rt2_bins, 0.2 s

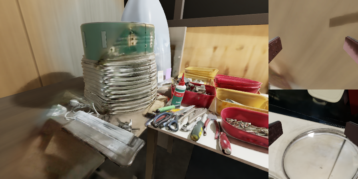R 115 -724 174, -7 3 -100, 32 95 1, 94. L 312 479 94, -1 -2 -100, 1 100 -2, 94. Base. Head 0 23. Camera 98 -2 339, 93 0 -38, 0 -100 0

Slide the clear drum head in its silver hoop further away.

0 128 128 128 128 128 128 0 128 128 128 128 128 128 0 136 129 132 128 128
